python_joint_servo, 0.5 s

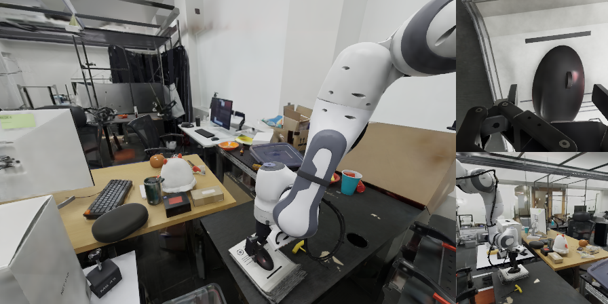R joints 21 56 -1 -112 -1 169 30, 521 190 48, 0 0 -100, 19 98 0, 86. Camera 241 588 615, 72 -60 -36, -64 -77 0
arm.servo_j([0.359, 0.977, -0.017, -1.962, -0.011, 2.941, 0.528])
arm.gripper.move(0.086)

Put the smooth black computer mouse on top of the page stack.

arm.servo_j([0.364, 0.640, -0.019, -2.148, -0.014, 2.786, 0.529])
